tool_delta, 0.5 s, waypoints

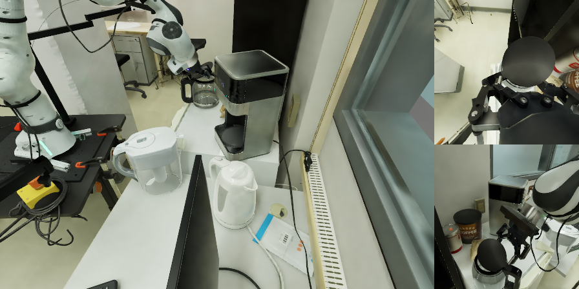R -87 481 1041, 21 79 58, 96 -8 -25, 88. Camera 645, 0 66 75, 100 0 0

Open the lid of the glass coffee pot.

R507472433526483467500
